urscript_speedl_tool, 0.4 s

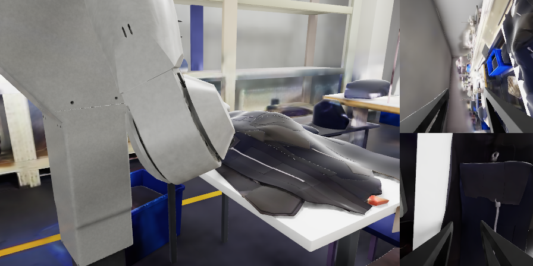R 64 314 886, 21 77 60, 70 -55 47, 43. L -82 -87 1233, 95 1 -30, -1 100 1, 54. Camera 359, 0 26 96, 100 0 0

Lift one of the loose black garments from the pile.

speedl(in_tool([-0.004, -0.003, 0.037, 0.00, -0.01, 0.00]), a=5) # right
rq_move(134) # right
speedl(in_tool([0.000, 0.000, 0.000, 0.00, 0.00, 0.00]), a=5) # left
rq_move(101) # left
